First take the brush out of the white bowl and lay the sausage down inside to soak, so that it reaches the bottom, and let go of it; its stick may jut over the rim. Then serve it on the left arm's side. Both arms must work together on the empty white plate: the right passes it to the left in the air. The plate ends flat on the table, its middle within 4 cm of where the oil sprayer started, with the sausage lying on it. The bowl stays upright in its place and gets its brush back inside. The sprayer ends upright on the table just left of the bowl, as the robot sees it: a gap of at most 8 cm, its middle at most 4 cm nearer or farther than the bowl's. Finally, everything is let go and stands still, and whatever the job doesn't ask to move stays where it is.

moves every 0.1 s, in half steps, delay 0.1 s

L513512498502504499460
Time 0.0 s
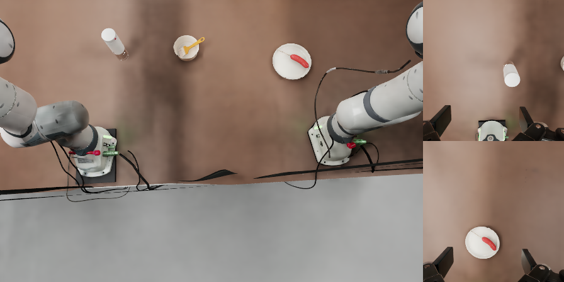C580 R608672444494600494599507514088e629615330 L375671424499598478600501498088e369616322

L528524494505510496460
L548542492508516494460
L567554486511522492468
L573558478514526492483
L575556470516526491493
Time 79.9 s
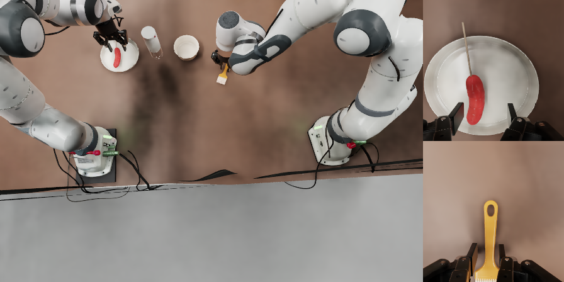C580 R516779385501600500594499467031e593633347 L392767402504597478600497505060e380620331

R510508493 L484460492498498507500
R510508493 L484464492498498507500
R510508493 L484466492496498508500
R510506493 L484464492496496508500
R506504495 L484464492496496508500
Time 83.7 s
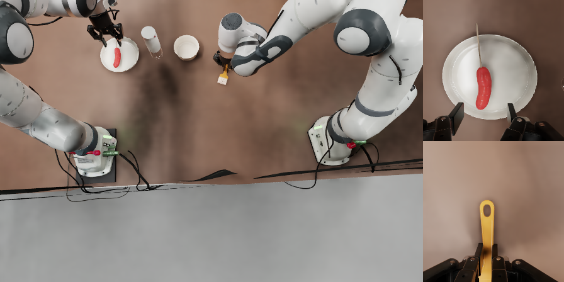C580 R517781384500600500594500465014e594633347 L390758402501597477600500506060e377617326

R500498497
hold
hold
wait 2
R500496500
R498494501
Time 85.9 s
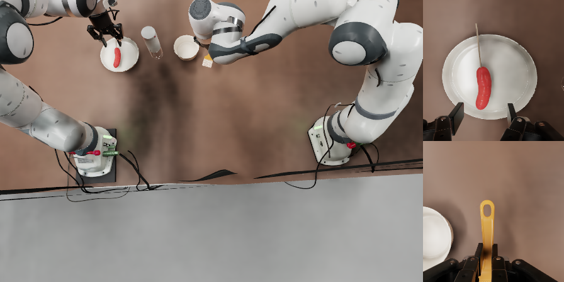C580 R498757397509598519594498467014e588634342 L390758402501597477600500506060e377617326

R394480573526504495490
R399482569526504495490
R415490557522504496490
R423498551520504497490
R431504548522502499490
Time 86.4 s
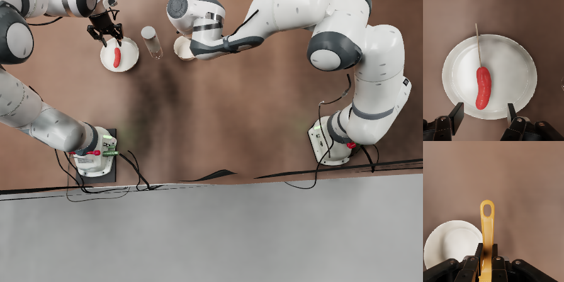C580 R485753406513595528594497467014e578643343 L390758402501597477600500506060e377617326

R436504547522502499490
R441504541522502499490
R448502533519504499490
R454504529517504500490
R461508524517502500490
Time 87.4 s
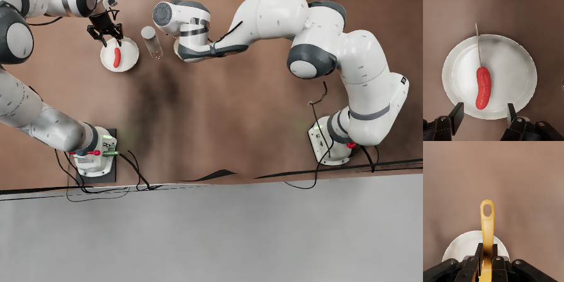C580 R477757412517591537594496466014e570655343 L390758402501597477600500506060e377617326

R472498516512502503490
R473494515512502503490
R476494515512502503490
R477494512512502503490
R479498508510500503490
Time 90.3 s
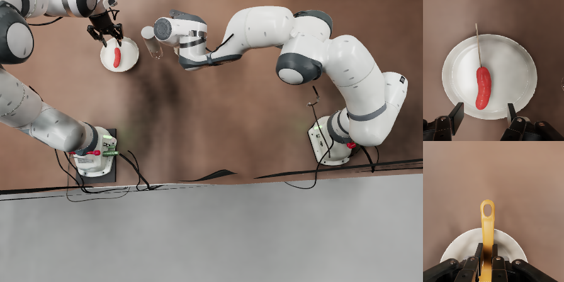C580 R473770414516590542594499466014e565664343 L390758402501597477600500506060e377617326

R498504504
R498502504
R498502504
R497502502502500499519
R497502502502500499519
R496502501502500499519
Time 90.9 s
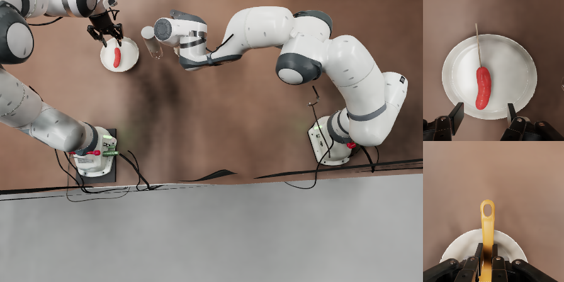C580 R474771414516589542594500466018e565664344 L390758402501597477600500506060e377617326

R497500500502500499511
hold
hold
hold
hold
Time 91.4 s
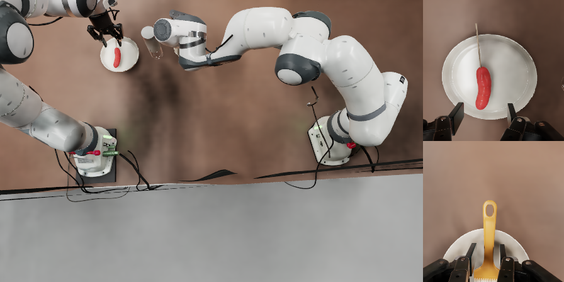C580 R473771414516589543594500466032e565665344 L390758402501597477600500506060e377617326

hold
hold
hold
R500486493
R495470486
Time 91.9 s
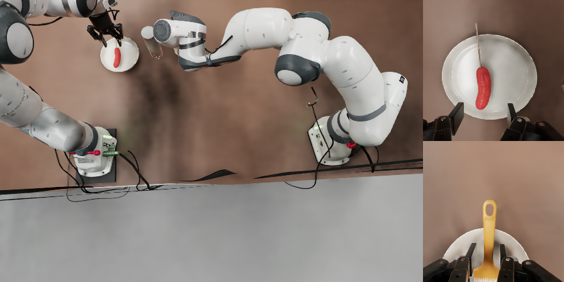C580 R473771414516589543594499466032e565665343 L390758402501597477600500506060e377617326

R492450476498500501528
R491432467498500501528
R494420458497500500527
R496414454497500500515
R498424454
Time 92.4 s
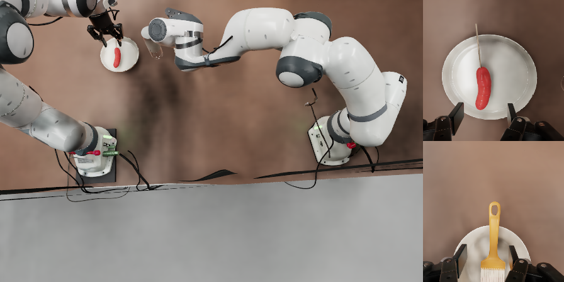C580 R470762412516588545594500466059e565662341 L390758403501597477600500506060e377617326

R501438457493502500500
R508464467493502500500
R510484473491502502500
R512496479491502502500
R512500479491502502500
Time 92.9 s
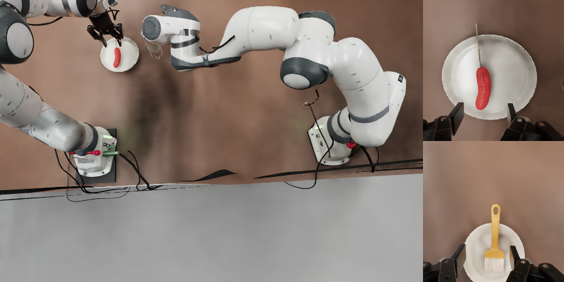C580 R468753408516587546594501466060e565658338 L390758403501597477600500506060e377617326

R512500479491502502500
R512500479491500502500
R511500482491500502500
R512498486493500500500
R507496492
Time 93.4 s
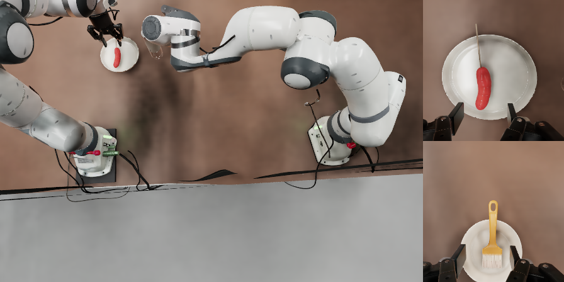C580 R469753406517588544594500465060e566657338 L390758403501597477600500506060e377617326

R504496499
hold
R500502503
R497504502
R496504501
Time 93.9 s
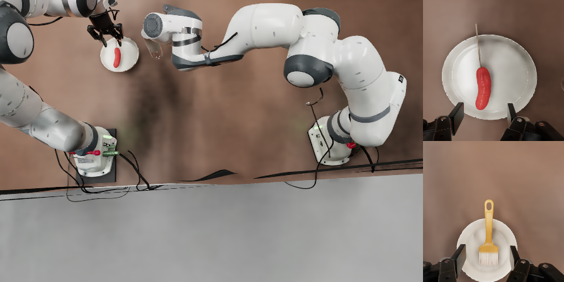C580 R471752406517589542594499465060e567655338 L390758403501597477600500506060e377617326

R494504502
R494502502
R496502501
R497502502
R497502502
R497502502
R497502502
R497502502
R497502502
R497502502
R497502502
R497502502
R497502502
R497502502
hold
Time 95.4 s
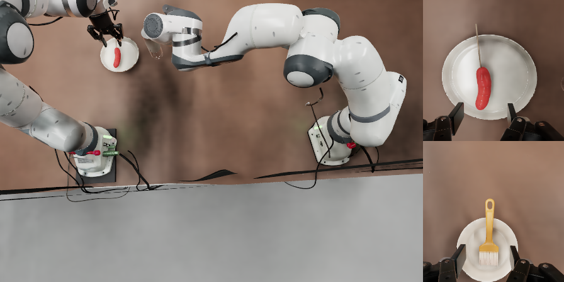C580 R470753406516589542594499466060e567655338 L390758403501597477600500506060e377617326

done
